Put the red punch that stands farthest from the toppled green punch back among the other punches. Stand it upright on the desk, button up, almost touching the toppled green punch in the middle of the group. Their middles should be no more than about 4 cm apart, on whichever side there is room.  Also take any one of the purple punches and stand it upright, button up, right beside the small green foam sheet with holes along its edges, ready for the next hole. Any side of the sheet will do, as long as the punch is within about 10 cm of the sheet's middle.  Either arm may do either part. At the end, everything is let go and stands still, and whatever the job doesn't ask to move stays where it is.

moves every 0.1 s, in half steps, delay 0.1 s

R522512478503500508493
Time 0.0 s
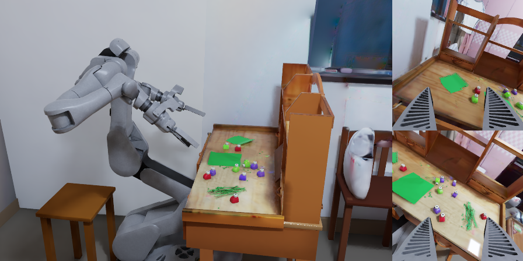C520 R497660632574567497527466410119e382620582 L511665758592537489502468405119e348621784

R546524453503500514492
R570534431504500524479
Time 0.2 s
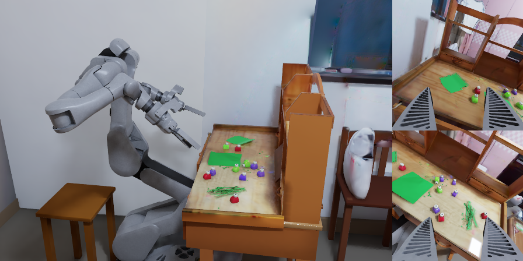C520 R500661629572570498529469409113e385619581 L511665758592537489502468405119e348621784

R581538420505500530484e593428467
R586536413505500534475e608416473
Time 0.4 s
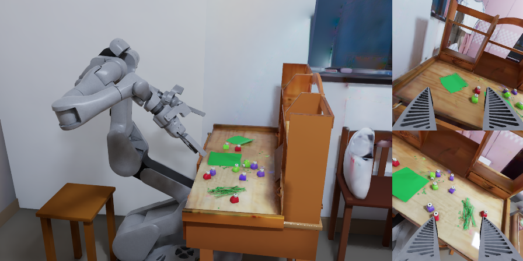C520 R507665622565576501531474409097e392614578 L511665758592537489502468405119e348621784

R582542416506500538483
R584540413506500536475
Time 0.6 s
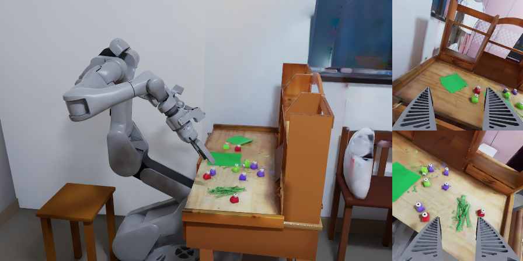C520 R514672615554584503534482408078e402608576 L511665758592537489502468405119e348621784

R612514395507500533484e676482495
R636520372508502537484e699466503
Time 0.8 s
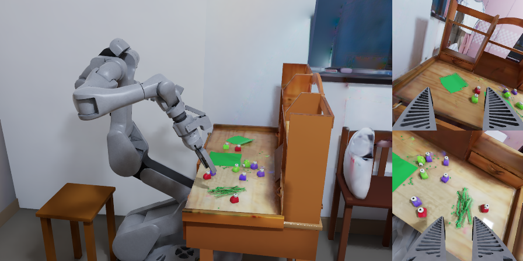C520 R515678612547588505537486408060e409608576 L511665758592537489502468405119e348621784

R656532350511502547493e733452519
R649540355508502545500e725450524
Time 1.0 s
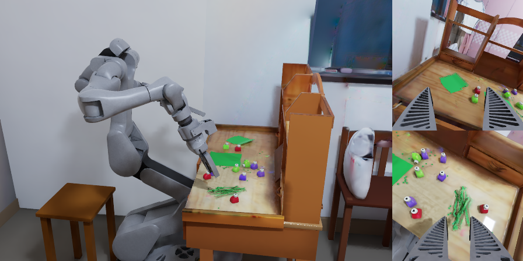C520 R519682609543590507537489408050e414610576 L511665758592537489502468405119e348621784

R639544364506500544500e718444529
R621522380500498540500e698430527
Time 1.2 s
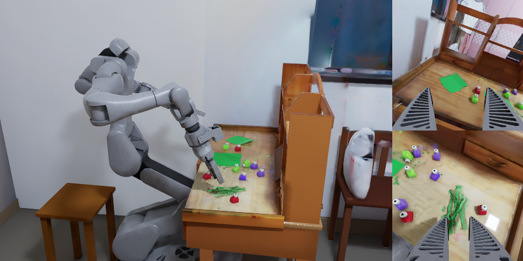C520 R524687605539591510536495407047e420613576 L511665758592537489502468405119e348621784

R600498394495496533500e671420523
R583476403490496525500e640414518
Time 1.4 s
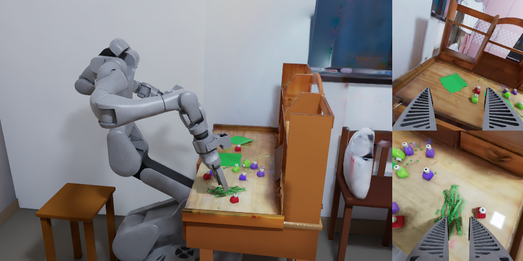C520 R528693603534593514536501407047e427614577 L511665758592537489502468405119e348621784

R567458409488496519500e610416513
R554446420487498511500e579426508
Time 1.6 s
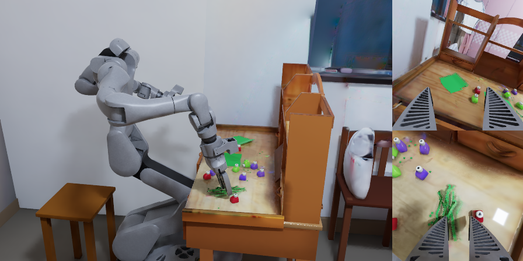C520 R531696600527595515537504407047e434612578 L511665758592537489502468405119e348621784

R546440439488500503500e551442505
R543444470493502495500e522466502
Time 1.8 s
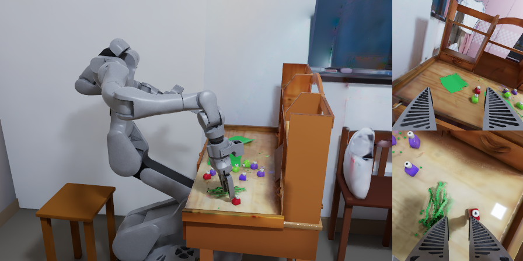C520 R534694593522597511538502408047e440607579 L511665758592537489502468405119e348621784

R519474492
R502496500
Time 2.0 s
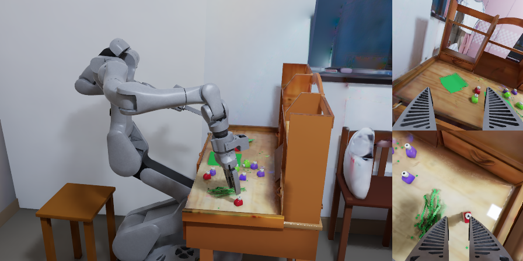C520 R538689591524597510538500407047e443604579 L511665758592537489502468405119e348621784

hold
hold
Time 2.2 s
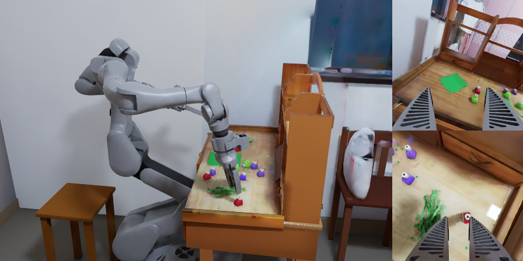C520 R538689591524597509537500407047e443603579 L511665758592537489502468405119e348621784

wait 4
R503500492500494500500
R509500485500488500500
R520494480500482498500
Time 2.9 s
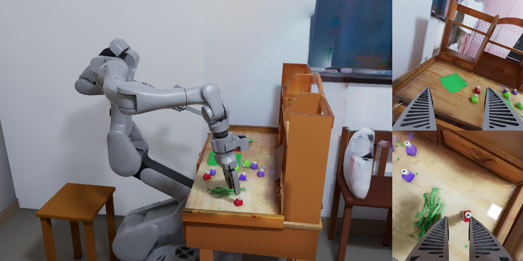C520 R537690590523597510540500408047e443603579 L511665758592537489502468405119e348621784

R522492480502480498500
R523492484502484496500
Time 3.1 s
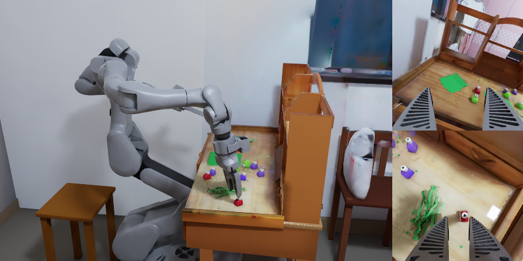C520 R538690588522597512546501411047e443602579 L511665758592537489502468405119e348621784

R521492486500488496500
R511514493500492498500
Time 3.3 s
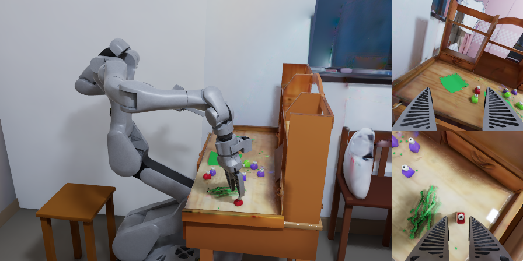C520 R540689586522597513550501413047e443602579 L511665758592537489502468405119e348621784

R508530497
R500540500
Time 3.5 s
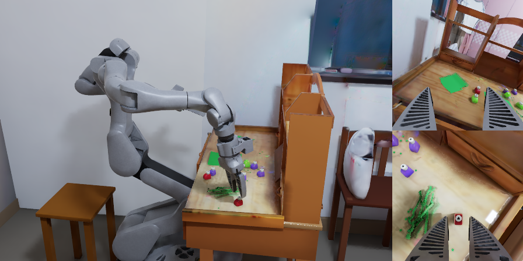C520 R541691585523596514552500414047e444602580 L511665758592537489502468405119e348621784

R496538502
R498530502
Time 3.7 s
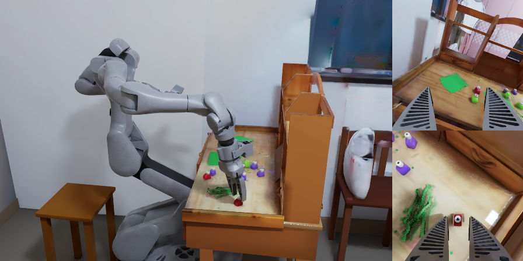C520 R541694585523596514552500415047e444604580 L511665758592537489502468405119e348621784

R498524502
R500518502500500500490
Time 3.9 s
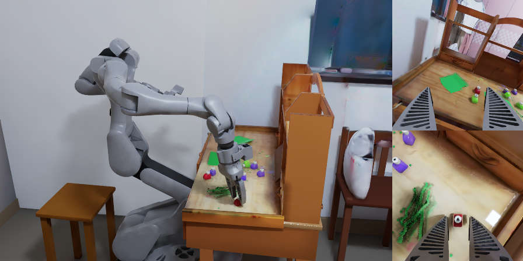C520 R541697585522597514552500415047e443605580 L511665758592537489502468405119e348621784

R500514502500500500490
R500506504
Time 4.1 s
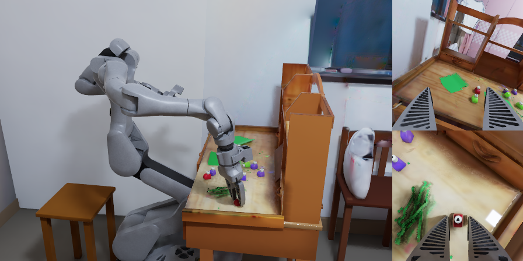C520 R541699585522597513552500414039e443605580 L511665758592537489502468405119e348621784

R502502504
hold
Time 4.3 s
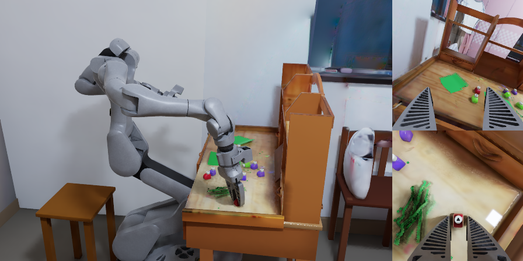C520 R541699585522597513552500414036e444605580 L511665758592537489502468405119e348621784

hold
hold
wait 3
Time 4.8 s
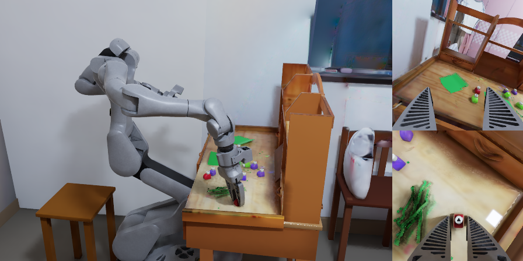C520 R541699585522597513552500415036e444605580 L511665758592537489502468405119e348621784

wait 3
R500500500500500500495
R500500500500500500495
R500500500500500500491
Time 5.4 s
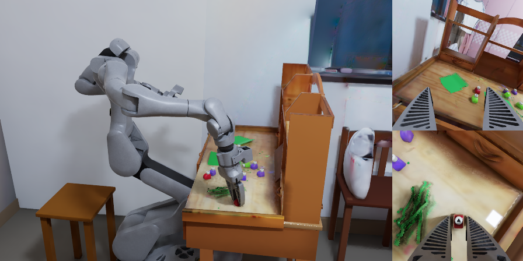C520 R541699585522597514552500415033e444605580 L511665758592537489502468405119e348621784

R500498500500500500491
R500500500500500500491
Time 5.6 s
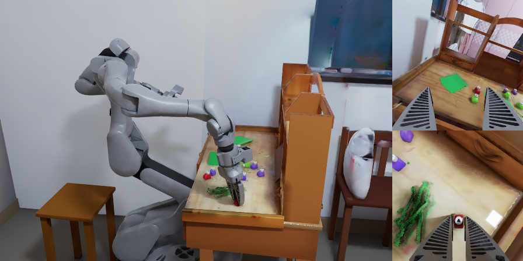C520 R541699585522597514552500415025e444605580 L511665758592537489502468405119e348621784

R500500500500500500491
R500500500500500500495
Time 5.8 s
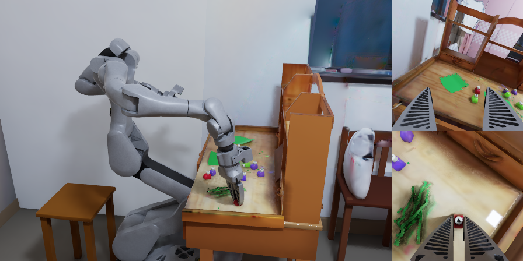C520 R541699585522597514552500415022e444605580 L511665758592537489502468405119e348621784

R500500500500500500495
R500476500500500500495
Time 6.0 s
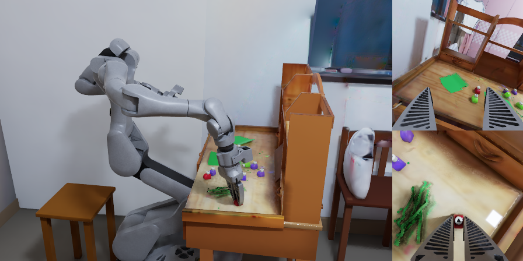C520 R541699585522597514552500415022e444605580 L511665758592537489502468405119e348621784

R500452500500500500506
R508424521498496500500
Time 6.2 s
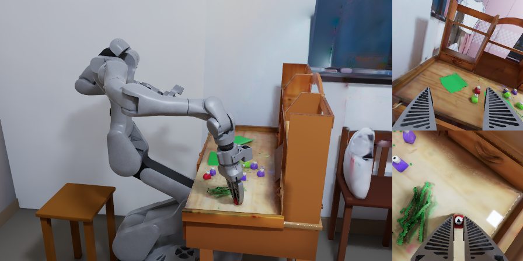C520 R541697586522597514552501415022e444604580 L511665758592537489502468405119e348621784

R513408547498494500500
R523432590500486498500
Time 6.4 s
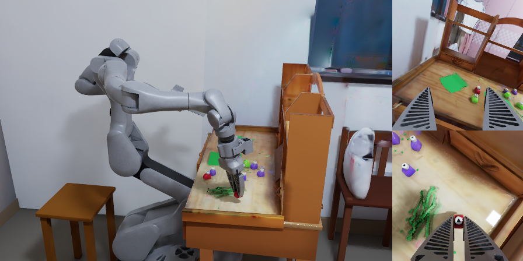C520 R541689589521597514554501416022e445602580 L511665758592537489502468405119e348621784

R532464619500480498500
R532488638500476500500
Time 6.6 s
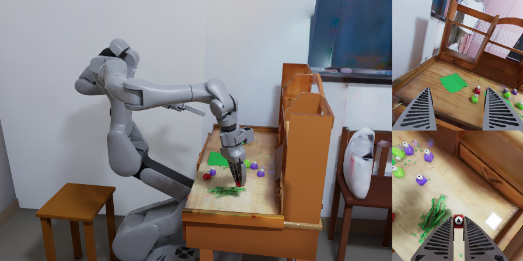C520 R544683599521597515558500419022e449600582 L511665758592537489502468405119e348621784

R530496640500474500500
R530498640500472500500
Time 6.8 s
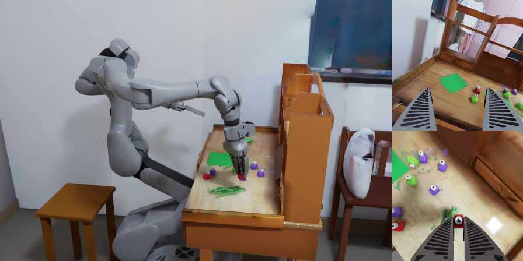C520 R547682612520597517565500424022e454600585 L511665758592537489502468405119e348621784

R530498642500472500500
R530500638498472500500
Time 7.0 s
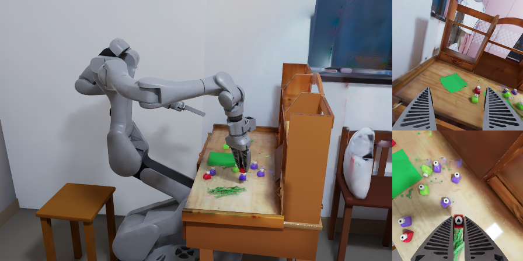C520 R550682627519596519572500430022e461600589 L511665758592537489502468405119e348621784

R527504636498472500500
R530500638500472500500
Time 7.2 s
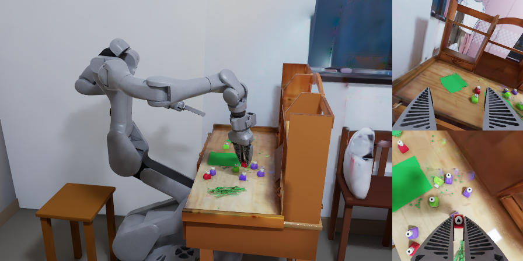C520 R553682640517596521578500437022e467600595 L511665758592537489502468405119e348621784

R530500638500472500500
R530506638498474500500
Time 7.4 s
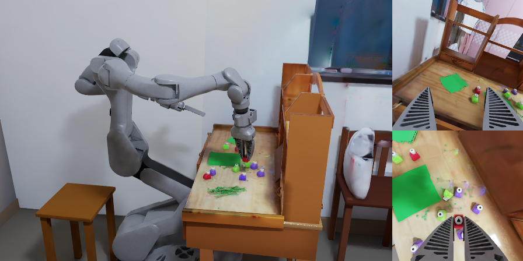C520 R556682654514596523584501445022e473600603 L511665758592537489502468405119e348621784

R530512640498476500500
R522528602498482500500
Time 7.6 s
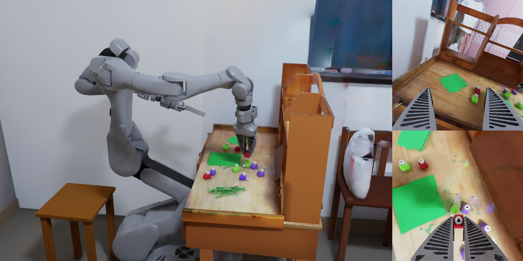C520 R559683667512596523588501452022e479600612 L511665758592537489502468405119e348621784

R514542565498488498500
R503534526
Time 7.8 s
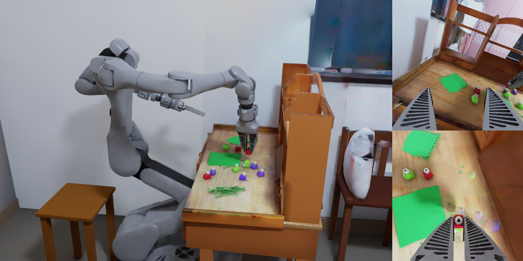C520 R561685677511596524590500457022e482601619 L511665758592537489502468405119e348621784

R497516506e502498504
R499506494e502492498
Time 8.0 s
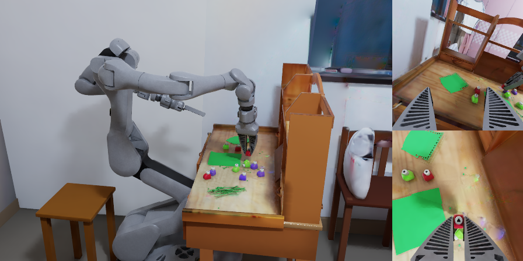C520 R561688680511596524591500459022e483602621 L511665758592537489502468405119e348621784

R504498496
hold
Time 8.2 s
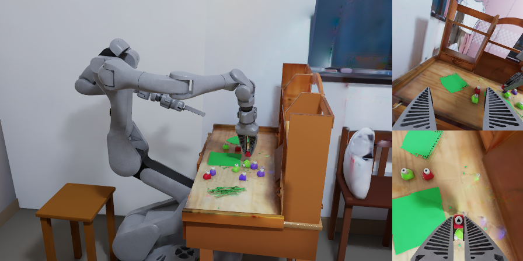C520 R561688679511596524591500459022e483602621 L511665758592537489502468405119e348621784

R500502496
R500502496
hold
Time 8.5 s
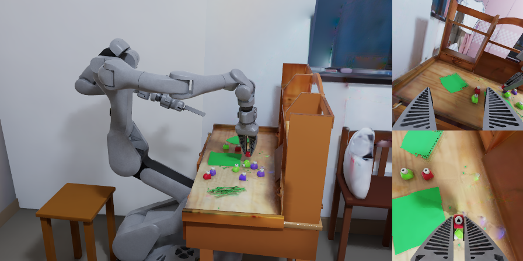C520 R561688679511597524591500459022e483601621 L511665758592537489502468405119e348621784

hold
hold
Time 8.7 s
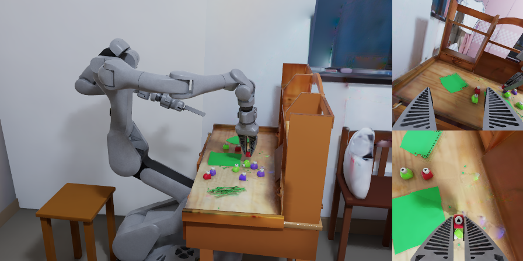C520 R561688679511597523591499459022e483601621 L511665758592537489502468405119e348621784

hold
R500510502
R500516502
R496522502
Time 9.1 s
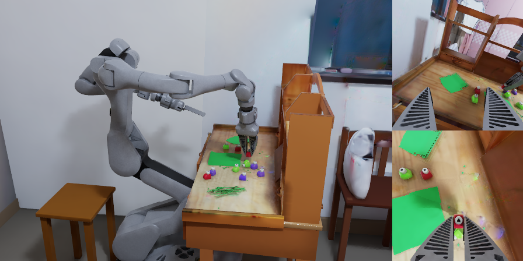C520 R562689679512597523591499459022e483602621 L511665758592537489502468405119e348621784

R496522500
R498520500
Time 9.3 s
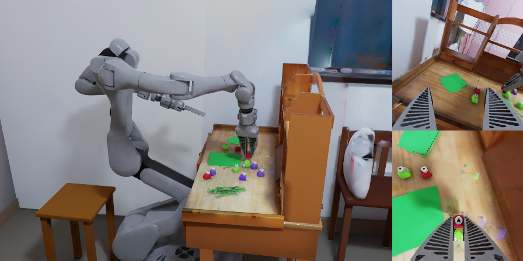C520 R562691679511597523591499459022e483603621 L511665758592537489502468405119e348621784

R498518502
R498516502
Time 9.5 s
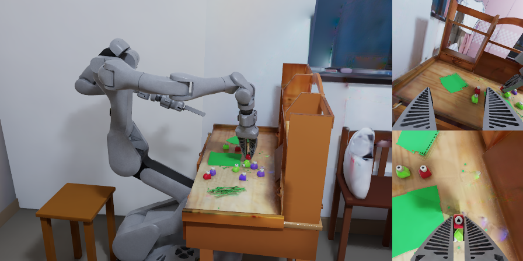C520 R561692679511597523591499459022e483603622 L511665758592537489502468405119e348621784

R498516500
R498512500
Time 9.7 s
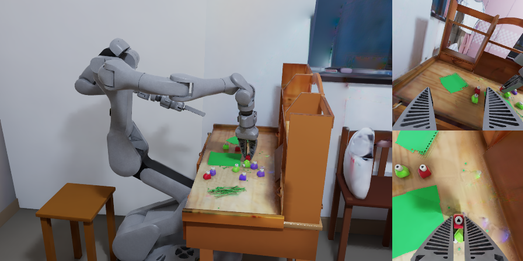C520 R561693679511597524591499459022e483604622 L511665758592537489502468405119e348621784

R498512498
R500512498
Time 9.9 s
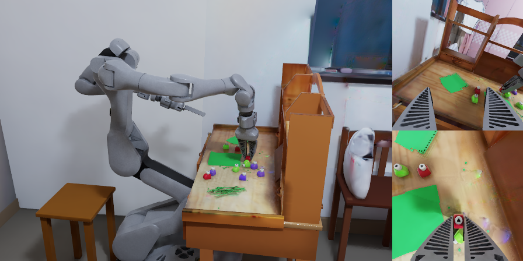C520 R561694679511597524591500459022e482605622 L511665758592537489502468405119e348621784

R500512500
R500512498
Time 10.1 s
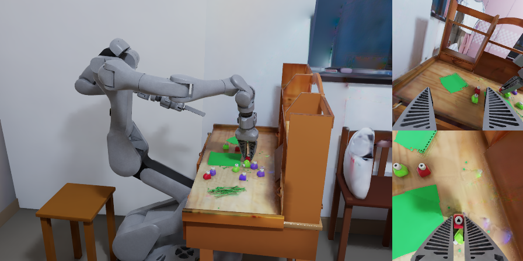C520 R561695679511597524591500459022e482605622 L511665758592537489502468405119e348621784

R500510498
R500510498e500494498
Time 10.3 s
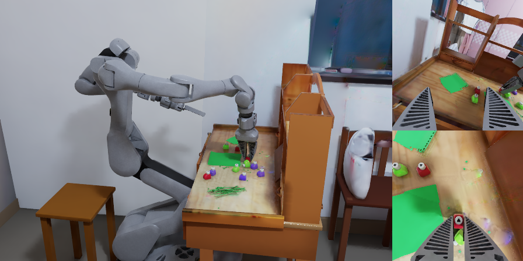C520 R561696680511596524591500459022e482605622 L511665758592537489502468405119e348621784

R500510498e502494498
R504500502
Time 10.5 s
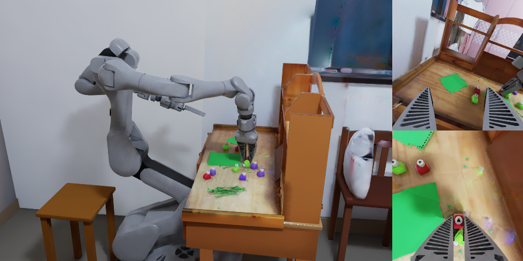C520 R561697679511597523591500459022e482605622 L511665758592537489502468405119e348621784

R502502502
R500504502
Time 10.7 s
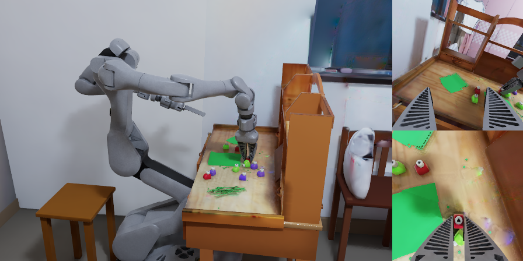C520 R561697679511597523591499459022e482605622 L511665758592537489502468405119e348621784

R498506500
R498508500
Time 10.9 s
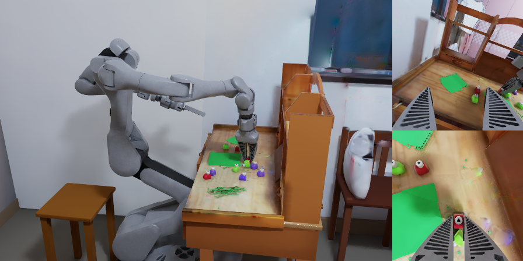C520 R562697679511597523591499459022e482605622 L511665758592537489502468405119e348621784

R496510500
R498510500
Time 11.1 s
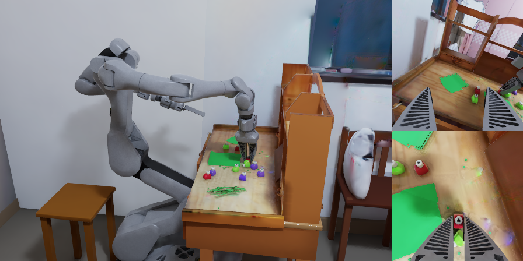C520 R562698679511597523591499459022e482605622 L511665758592537489502468405119e348621784

R498508500
R496506500500500502515
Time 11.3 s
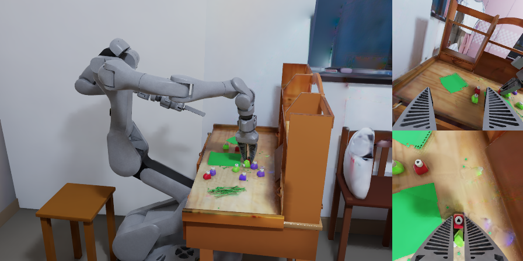C520 R562698679511597523591499459022e482605622 L511665758592537489502468405119e348621784

R496506500500500502515
R498506500500500500510
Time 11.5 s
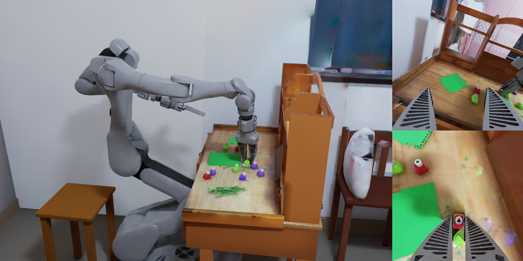C520 R562698679511597523591500459030e482605622 L511665758592537489502468405119e348621784

R498504500
hold
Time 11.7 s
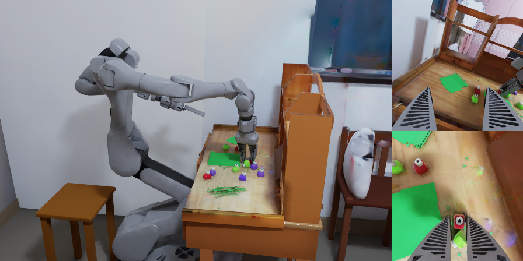C520 R561699679511597523591500459035e482606622 L511665758592537489502468405119e348621784

hold
hold
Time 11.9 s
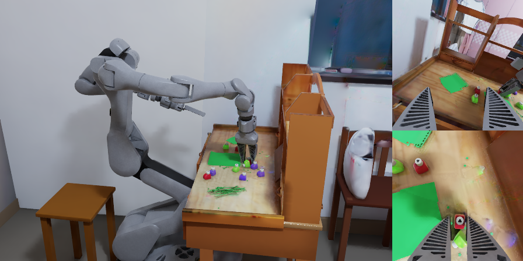C520 R561699679511597523591500459035e482606622 L511665758592537489502468405119e348621784

R500476500
R500454500
R483424488502502500500
